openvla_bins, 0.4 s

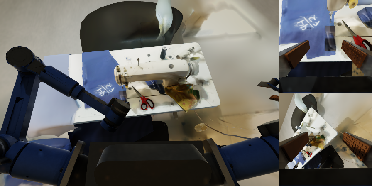R 532 -10 587, -10 -17 98, 74 65 18, 75. L -128 60 818, -6 -17 98, 99 -10 5, 74. Camera 888, 0 -37 -93

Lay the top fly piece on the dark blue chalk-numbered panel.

done
